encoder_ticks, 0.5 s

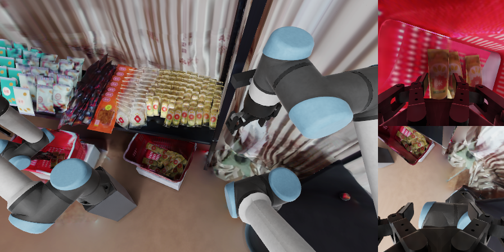R joints -226 -133 107 -62 -90 -5, 108 -204 876, -3 -1 -100, 37 -93 0, 85. L joints -77 -26 111 -167 -107 50, 224 810 193, 17 -27 -95, 10 -95 29, 40. Camera -193 -31 1397, 50 0 -87, 4 -100 2
-522,535,3260,1344,1021,1997,85,1177,1748,3311,151,828,2612,40

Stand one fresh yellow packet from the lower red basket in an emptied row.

-522,535,3260,1344,1021,1997,85,1152,1559,3399,312,833,2571,48
